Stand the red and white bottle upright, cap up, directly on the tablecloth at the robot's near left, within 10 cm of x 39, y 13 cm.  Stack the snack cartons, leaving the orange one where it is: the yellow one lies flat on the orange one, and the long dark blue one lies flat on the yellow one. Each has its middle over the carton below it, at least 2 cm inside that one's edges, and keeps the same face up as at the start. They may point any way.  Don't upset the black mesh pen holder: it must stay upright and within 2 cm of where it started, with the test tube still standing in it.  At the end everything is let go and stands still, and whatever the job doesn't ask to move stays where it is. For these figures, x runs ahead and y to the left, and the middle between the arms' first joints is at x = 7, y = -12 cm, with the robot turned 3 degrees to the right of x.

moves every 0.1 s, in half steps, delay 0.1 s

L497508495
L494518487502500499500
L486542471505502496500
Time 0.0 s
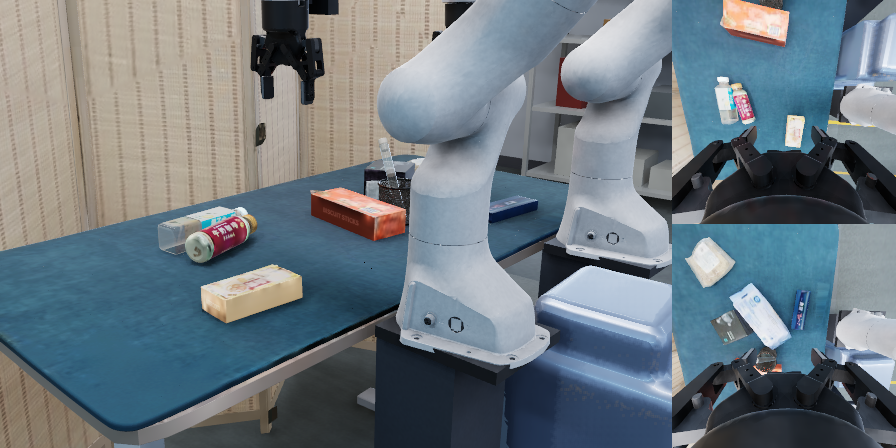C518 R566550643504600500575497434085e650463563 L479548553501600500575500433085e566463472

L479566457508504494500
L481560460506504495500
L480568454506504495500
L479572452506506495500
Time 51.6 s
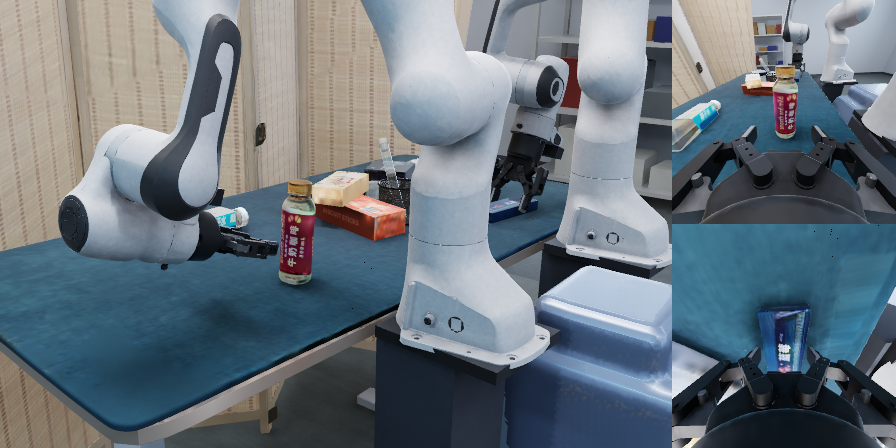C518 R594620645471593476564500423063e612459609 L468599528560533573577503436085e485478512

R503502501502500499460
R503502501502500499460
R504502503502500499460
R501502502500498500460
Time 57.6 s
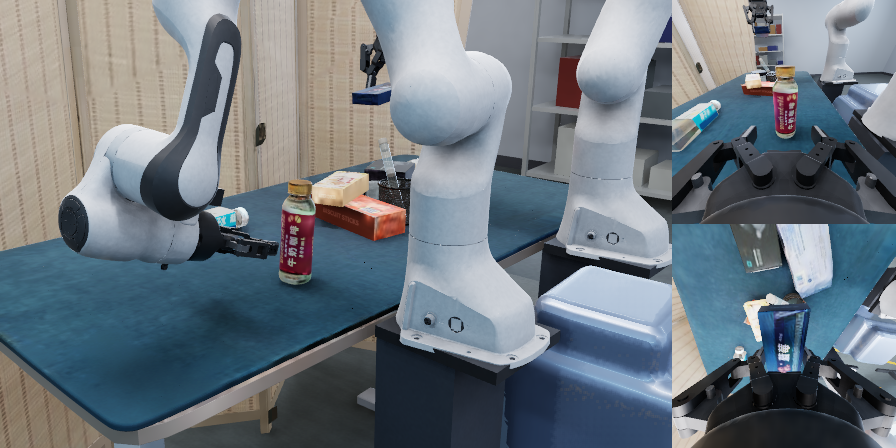C518 R521555634484594468588499452054e625455591 L468599528560533573577503436085e485478512

R399580498496488506490
R409590500496488506490
R416598501497488508490
R432578502499490507490
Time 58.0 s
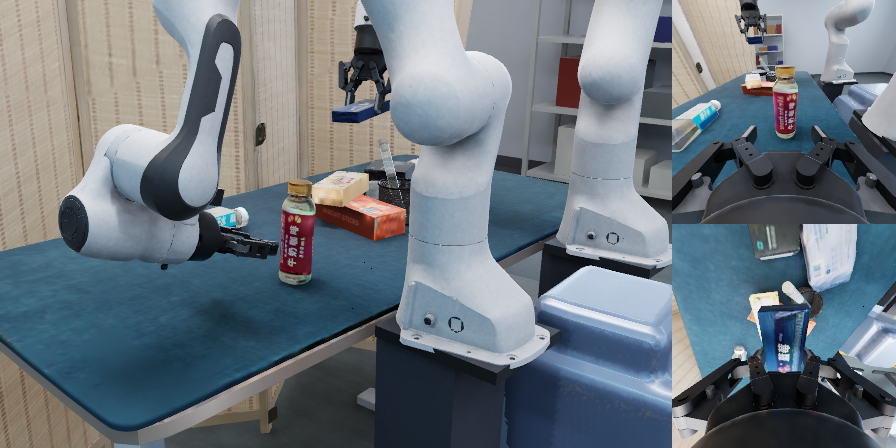C518 R511566633487593467590497456054e613456596 L468599528560533573577503436085e485478512

R436580502499490507490
R438584501500490509490
R440584500500490509490
R446592499500492509490
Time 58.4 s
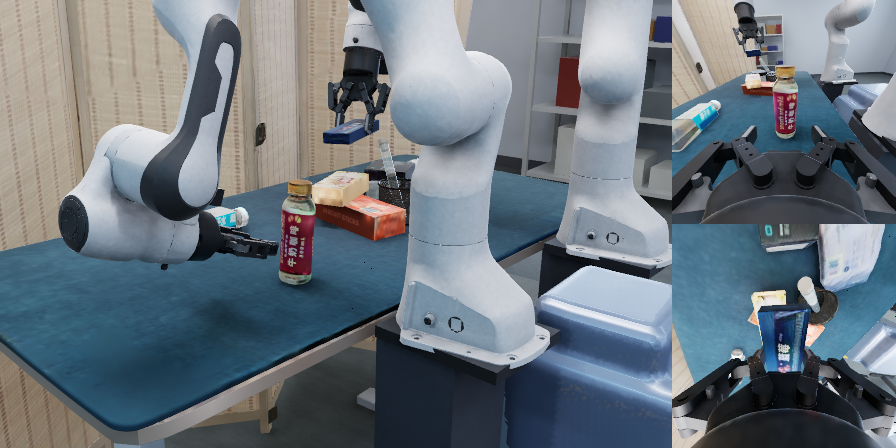C518 R507576633488593466591497459054e603459599 L468599528560533573577503436085e485478512

R453592500500494509490
R459582502502496508490
R466574503502496508490
R468562502502496508490
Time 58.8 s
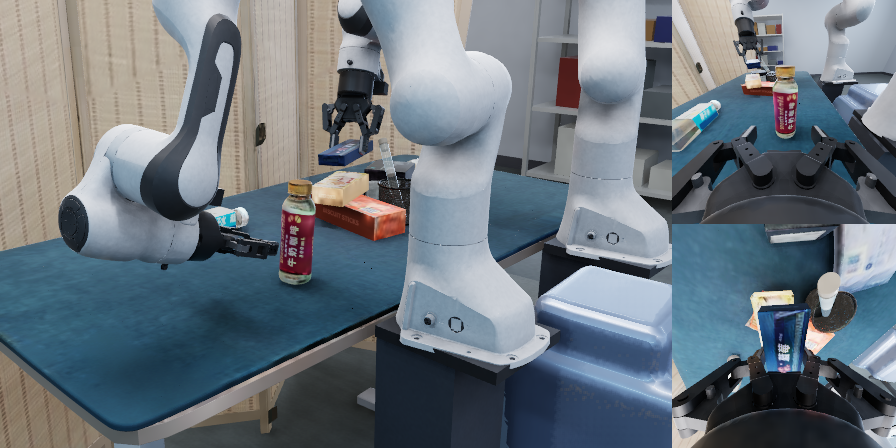C518 R505587632488593465592497460054e596461602 L468599528560533573577503436085e485478512

R469554504502498508490
R470544503502498508490
R470540503502498508490
R472536502502498508490
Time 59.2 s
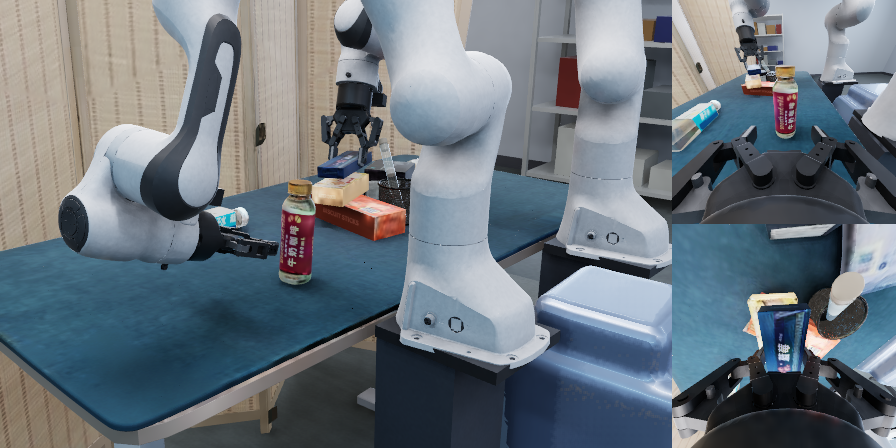C518 R505592632489593465592496460054e593463603 L468599528560533573577503436085e485478512

R473536504502498508490
R473532504502498508490
R473532504502498508490
R473532504502498508490
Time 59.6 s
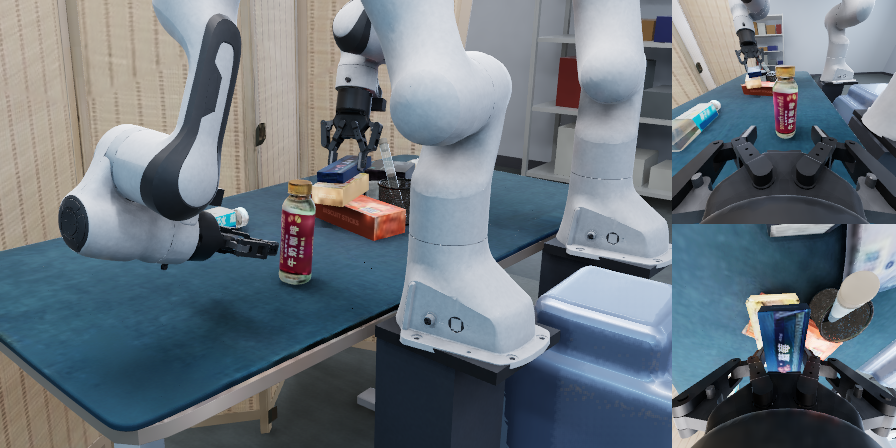C518 R504594632489593465592496460054e591464604 L468599528560533573577503436085e485478512

R473530504502498508490
R476530505502498508490
R476526505502498508490
R476522505502498508490
